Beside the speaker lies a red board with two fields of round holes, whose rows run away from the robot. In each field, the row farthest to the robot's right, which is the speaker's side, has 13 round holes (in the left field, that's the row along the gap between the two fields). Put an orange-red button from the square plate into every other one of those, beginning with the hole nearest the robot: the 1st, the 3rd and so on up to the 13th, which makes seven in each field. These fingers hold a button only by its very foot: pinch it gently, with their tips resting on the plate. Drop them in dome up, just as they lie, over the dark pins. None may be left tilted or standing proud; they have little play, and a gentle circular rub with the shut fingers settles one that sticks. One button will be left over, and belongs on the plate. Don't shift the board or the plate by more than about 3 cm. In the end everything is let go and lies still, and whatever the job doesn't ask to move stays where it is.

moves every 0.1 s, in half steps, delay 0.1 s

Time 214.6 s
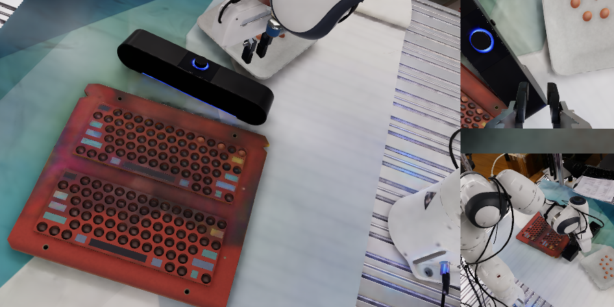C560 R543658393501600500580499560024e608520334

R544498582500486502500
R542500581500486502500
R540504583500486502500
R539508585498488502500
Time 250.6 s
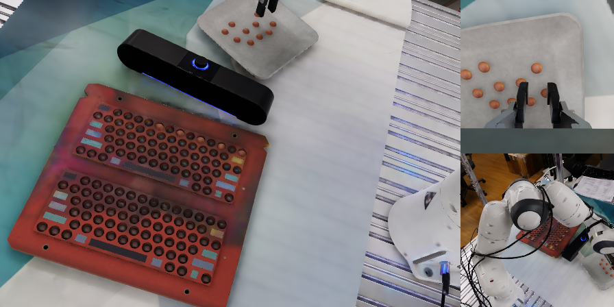C560 R552676440503600499580498560024e589538360

R477528529503496507500
R478526527503496507500
R478524523503496507500
R481522521503498507500
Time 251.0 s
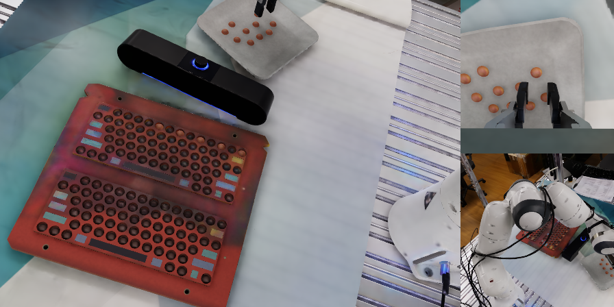C560 R552677441503600499580498560024e589539361

R481520521503498507500
R483518520503498507500
R485518518503498507500
R490514513
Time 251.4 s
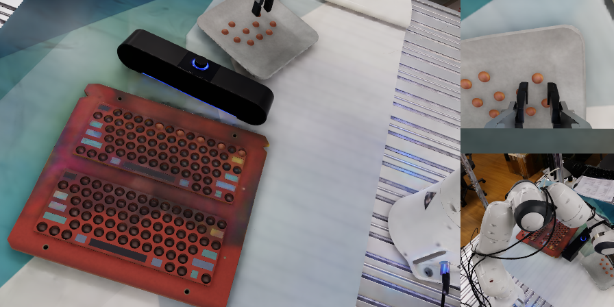C560 R550678442501600500580499561024e588540362

R495508507
hold
R498496500
R500494498
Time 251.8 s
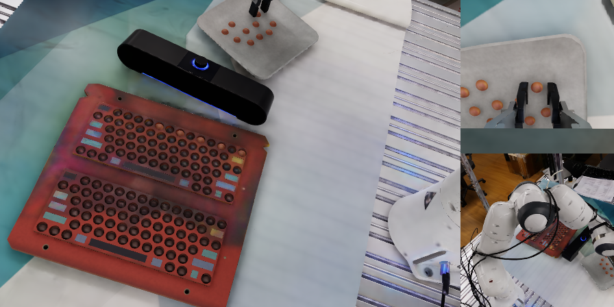C560 R549680444500600500579500561024e587541363

R501494496
R503496496
R503496494
R503496494
R503496494
R503496494
R503496494
R503496494
R503496494
R503498494
R503498496
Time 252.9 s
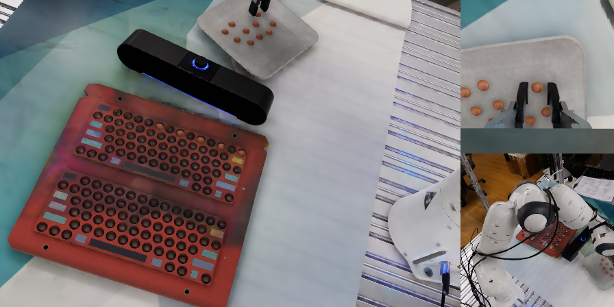C560 R549679444500600500579500561024e587541363

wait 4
R500504500
R500508500
R500512500
R500514500
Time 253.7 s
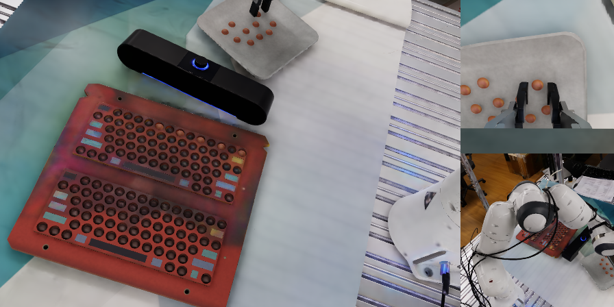C560 R550679443500600500579500561024e588541363

R498516502
R498518502
R497518504
R497516506
